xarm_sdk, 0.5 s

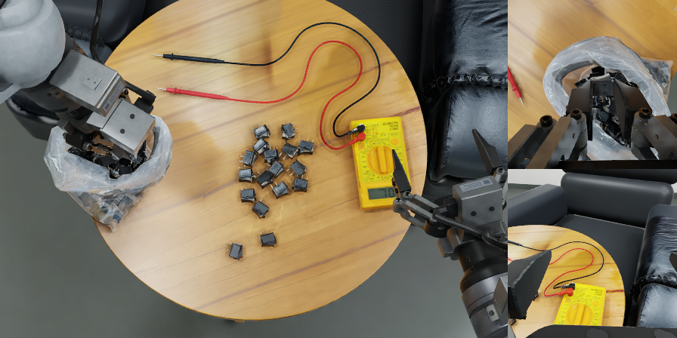R 418 -211 164, 95 15 -27, 15 -99 -1, 98. L 466 156 91, -17 -24 -96, -81 59 0, 20. Camera 170 28 1112, 24 -2 -97, -10 -99 0
right.set_servo_cartesian([418.2, -211.1, 163.8, -178.3, -74.4, 7.0])
right.set_gripper_position(850)
left.set_servo_cartesian([466.3, 156.1, 91.1, -179.8, -16.8, -126.2])
left.set_gripper_position(171)

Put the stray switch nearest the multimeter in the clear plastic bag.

left.set_servo_cartesian([466.8, 161.4, 83.2, -180.0, -16.8, -125.9])
left.set_gripper_position(0)
